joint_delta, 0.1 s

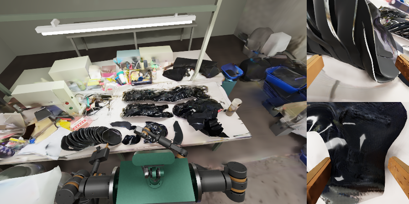R joints 140 -129 41 41 16 -74 -99, 471 130 37, 25 35 -90, -30 -86 -41, 54. L joints -43 -100 106 -144 23 29 -24, 358 430 90, 94 1 -35, 13 -94 33, 72. Camera -128 -4 1213, 65 -1 -76, -4 -100 -2

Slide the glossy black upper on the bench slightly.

R500500500500500500500494
